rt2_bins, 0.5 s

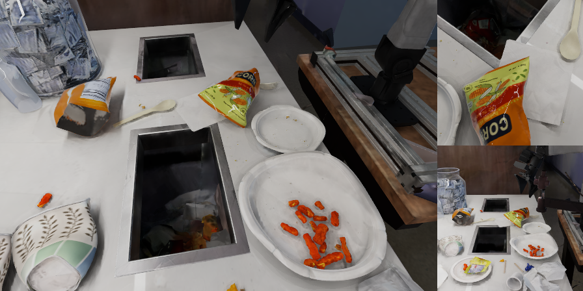R 341 -42 157, 46 31 -84, 63 -78 6, 74. Camera 472 448 355, -8 -67 -74, -99 12 0

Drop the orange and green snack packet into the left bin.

0 128 126 119 124 139 157 1
